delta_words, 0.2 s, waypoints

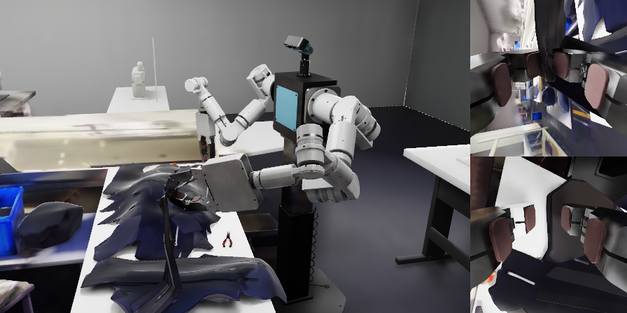R -154 839 2214, 6 99 -8, 50 -10 -86, 50. L -195 528 1126, -86 31 40, 33 95 -3, 14. Camera 879, 0 34 94, 100 0 0

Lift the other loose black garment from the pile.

R right 1 down 1 tipaway 0 close 1 L right 43 down 48 away 10 tipnear 3 cw 3 tipright 4 close 1
